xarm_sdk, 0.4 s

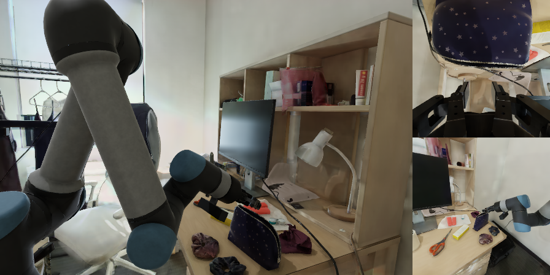R 592 -68 175, 84 7 -54, -9 100 0, 34. Camera 155 -498 451, 52 84 -13, 85 -52 2
arm.set_servo_cartesian([591.7, -68.0, 175.4, 179.6, 57.5, -175.4])
arm.set_gripper_position(337)

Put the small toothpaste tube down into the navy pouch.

arm.set_servo_cartesian([577.6, -69.1, 193.4, 179.6, 57.4, -175.3])
arm.set_gripper_position(336)
